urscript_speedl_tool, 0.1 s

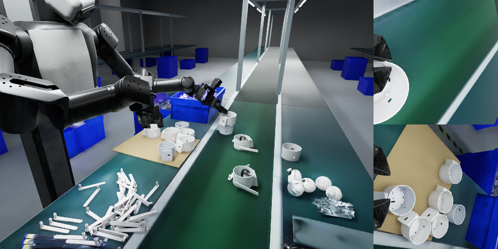R -144 389 907, -1 66 75, 100 -4 4, 33. L 243 490 1352, 66 64 39, 54 -5 -84, 7. Camera 607, 0 39 92, 100 1 0

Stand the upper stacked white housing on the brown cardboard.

speedl(in_tool([0.000, 0.000, 0.000, 0.00, 0.00, 0.00]), a=5) # right
rq_move(161) # right
speedl(in_tool([0.022, -0.003, -0.165, -0.03, -0.03, 0.01]), a=5) # left
rq_move(255) # left
